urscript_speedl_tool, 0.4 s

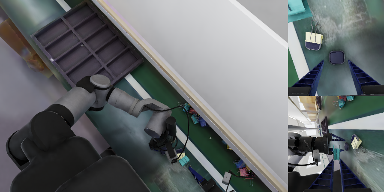R 206 897 -70, -54 36 76, 21 93 -29, 17. L 101 989 23, 17 91 -39, -92 1 -38, 69. Camera 1015, 0 96 28, 100 0 0

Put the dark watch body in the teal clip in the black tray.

speedl(in_tool([0.000, 0.000, 0.000, 0.00, 0.00, 0.00]), a=5) # right
rq_move(255) # right
speedl(in_tool([-0.001, 0.002, 0.019, 0.00, 0.01, 0.00]), a=5) # left
rq_move(200) # left
